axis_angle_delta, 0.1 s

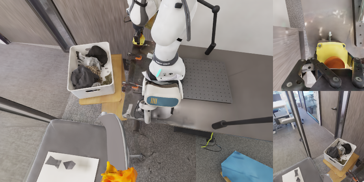R 165 -205 245, -12 1 -99, 13 99 0, 69. Camera 72 482 935, 7 -39 -92, -99 -17 0

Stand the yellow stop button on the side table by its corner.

position: 0.5 0.9 1.5; rotation: 0.31 0.09 -0.94 0.9; gripper: 3.0
